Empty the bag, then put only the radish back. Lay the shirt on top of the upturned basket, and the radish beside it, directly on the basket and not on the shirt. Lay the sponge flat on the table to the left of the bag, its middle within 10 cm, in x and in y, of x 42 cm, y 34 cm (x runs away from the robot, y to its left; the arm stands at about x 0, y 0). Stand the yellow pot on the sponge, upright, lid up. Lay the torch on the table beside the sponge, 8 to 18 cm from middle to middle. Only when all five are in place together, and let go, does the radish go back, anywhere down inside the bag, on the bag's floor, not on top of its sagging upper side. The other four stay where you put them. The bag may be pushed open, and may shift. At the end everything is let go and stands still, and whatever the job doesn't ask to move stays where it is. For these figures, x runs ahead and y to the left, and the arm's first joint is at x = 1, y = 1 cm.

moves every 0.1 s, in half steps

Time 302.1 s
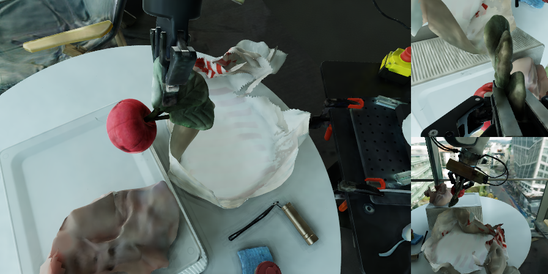C563 R489585310487585450539457418014e607484327

R705544524523478502490
R678570520518482503490
R637596513514488504490
R606612510510492502490
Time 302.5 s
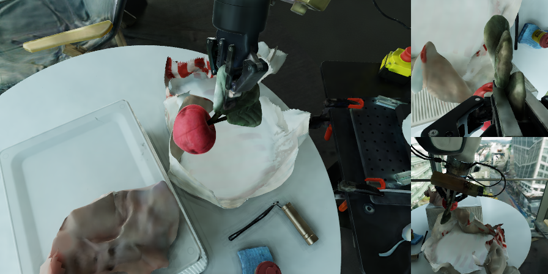C563 R514595315491589456547465419014e622479330

R575622504508494501490
R550624498
R530630496
R519634498
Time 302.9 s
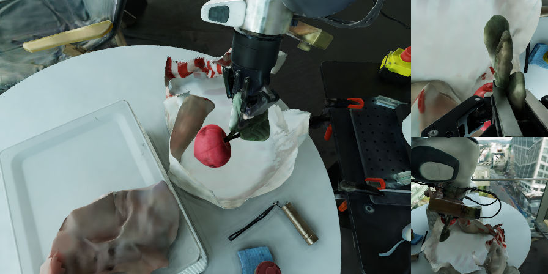C563 R520613315491590457548466419014e617480328

R513630497
R510622497
R506598495
R501574494
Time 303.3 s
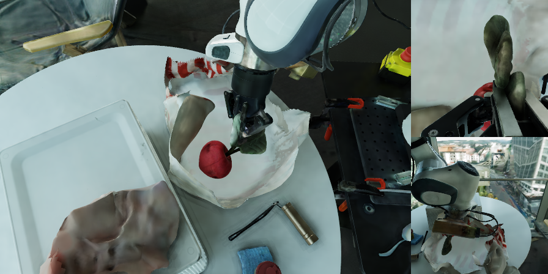C563 R522631316492590458547467419014e604485326

R497548493
R497532493
R498520494
R501516494
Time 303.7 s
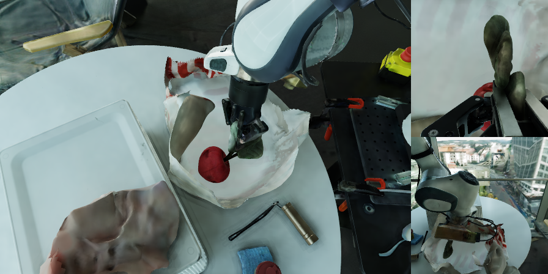C563 R521636316492591458548467419014e599488324

R503510495
R503506495
R503502495
R503500495
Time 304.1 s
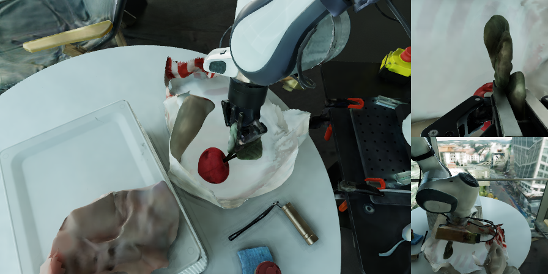C563 R521638316492591458548467419014e598488324

R503498495
R503500495
R505500496498500501537
R506498498498500501537
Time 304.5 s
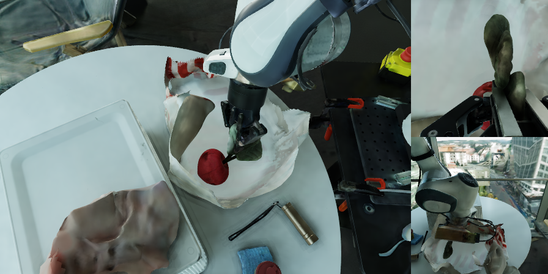C563 R521638315492591458548467419015e598488324

R508500501500500500535
R508500501500500500526
R507500499500500500516
R507498499500500500507
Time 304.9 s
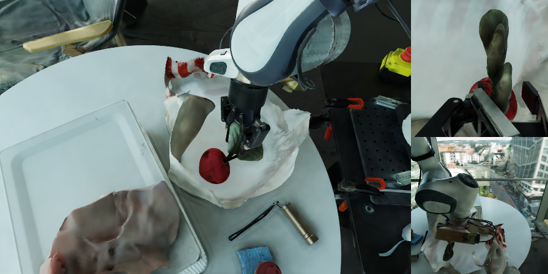C563 R521638315491590458548467419051e598488325

R504498499
R503496500
R502496499
R502496499
R502494499
R502494499
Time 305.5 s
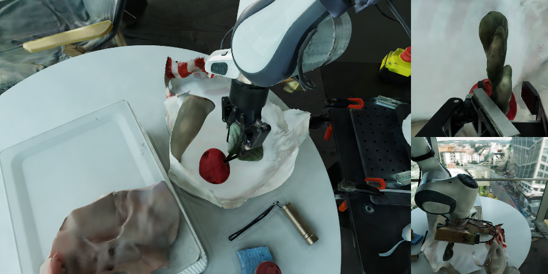C563 R521638315491590458548467419050e598488325

R502496499
hold
hold
hold
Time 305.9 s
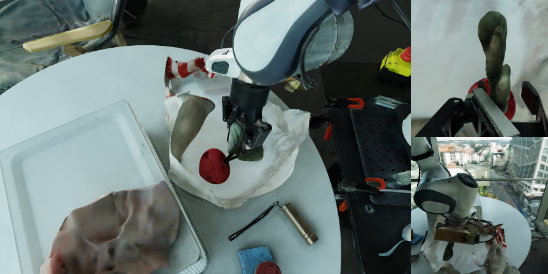C563 R522637315491590458548467419050e599488325

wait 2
R500478510
R504454520
R508426535
R514404546
R521388545
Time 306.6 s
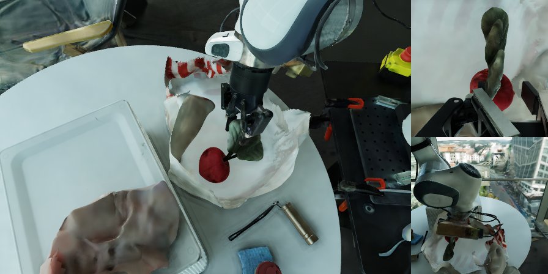C563 R520629320489591459550469419050e605484327

R523380541498502494500
R525366534498502494500
R525356528499502493500
R526368523499502493500
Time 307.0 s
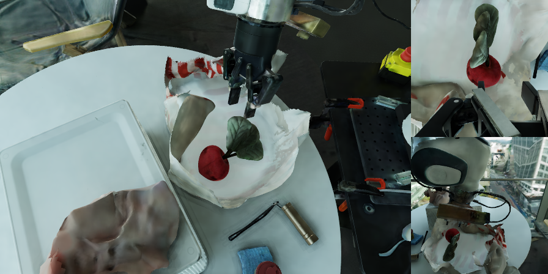C563 R521612324489590458550469419050e618480330

R525384518501502492500
R523428515501502492500
R520466512502502490500
R517492512502502490500
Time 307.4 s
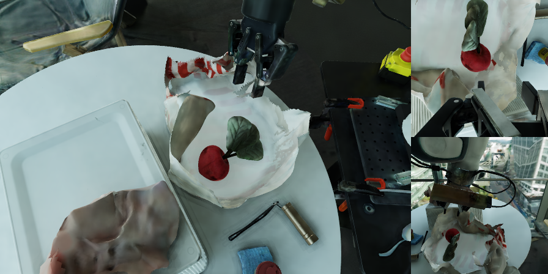C563 R522597325487589457551469420050e631477332

R517506512503502487500
R514508511503502487500
R513506513504502489500
R506504511504502492500
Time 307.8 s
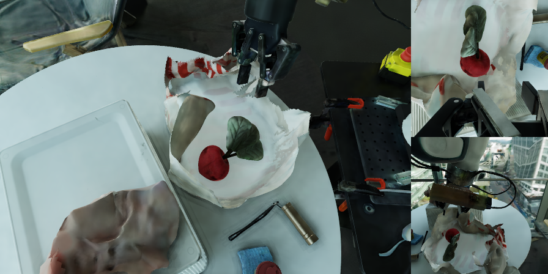C563 R524597326490590458549468419050e631477332

R501500507
R497498503
R493498501
R493498501
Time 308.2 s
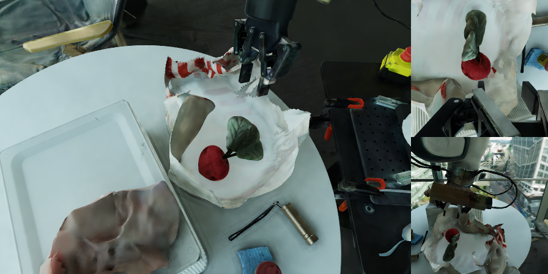C563 R525597327491591459548468419050e631477332

R493500501
R494502499
R497504500
R499504498
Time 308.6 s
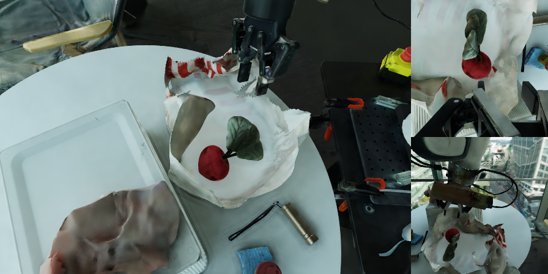C563 R524597327491591459548468419050e631477332

hold
hold
hold
hold
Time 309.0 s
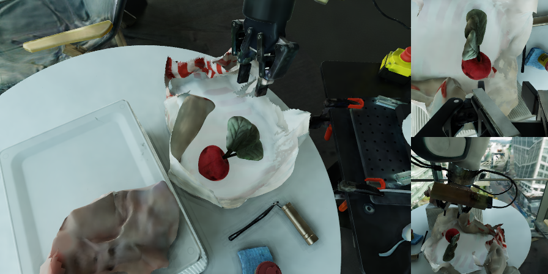C563 R524598326492591459548467419050e630477332

hold
hold
hold
hold
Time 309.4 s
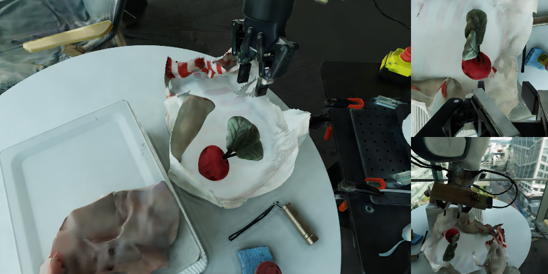C563 R524598327492591459548467419050e630477332

hold
hold
hold
hold
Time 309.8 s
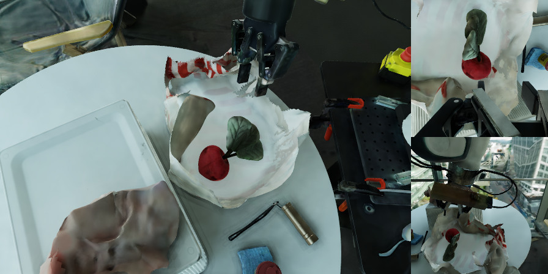C563 R524598326492591459548467419050e630477332

hold
hold
hold
hold
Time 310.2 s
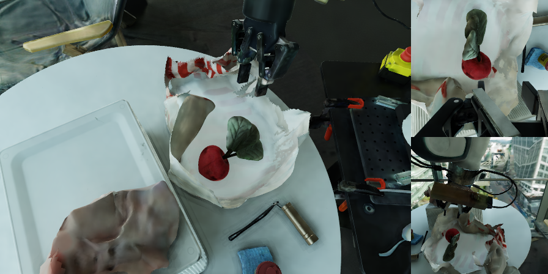C563 R524598326492591459548467419050e630477332

done
